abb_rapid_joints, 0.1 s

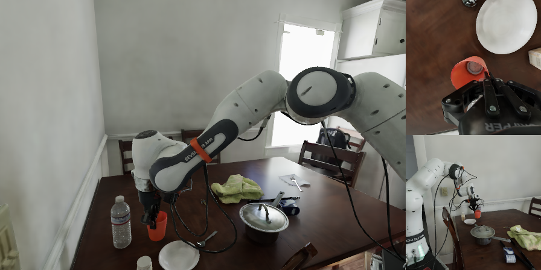R joints -1 45 22 -88 -30 131 4, 693 183 112, 8 -12 -99, -52 84 -14, 4. Camera 179 566 581, 61 -77 -22, -78 -62 3
MoveAbsJ [-1.2,44.8,22.3,-87.8,-30.3,130.6,3.6], vmax, fine, tool0;
g_MoveTo 4.1;

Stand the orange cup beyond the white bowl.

MoveAbsJ [0.9,48.2,21.1,-83.9,-31.1,129.5,5.7], vmax, fine, tool0;
g_MoveTo 0.0;
